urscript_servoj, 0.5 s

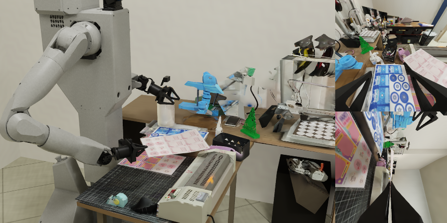R joints 17 -55 51 110 66 -9 -34, 279 -84 124, 69 72 0, 0 -1 100, 2. L joints -52 4 4 -143 6 22 1, 319 240 265, 93 -3 -37, -3 -100 1, 89. Camera 955 -1659 933, -32 88 -34, 94 34 0
servoj([0.3030, -0.9544, 0.8873, 1.9286, 1.1458, -0.1600, -0.5972]) # right
rq_move(250) # right
servoj([-0.9144, 0.0733, 0.0757, -2.4953, 0.1077, 0.3926, 0.0140]) # left
rq_move(2) # left

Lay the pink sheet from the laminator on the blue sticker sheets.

servoj([0.0780, -0.8475, 0.9962, 1.8333, 1.2960, 0.2268, -0.5163]) # right
rq_move(255) # right
